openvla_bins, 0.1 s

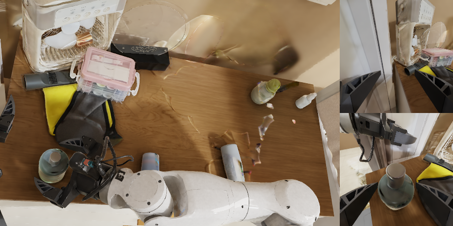R -255 111 801, -88 -22 42, 43 -76 49, 88. L -376 -41 762, 11 -72 68, 90 36 24, 90. Camera 873, 34 -36 -87

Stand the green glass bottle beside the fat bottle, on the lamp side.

128 128 128 128 128 128 133 128 128 128 128 128 128 255
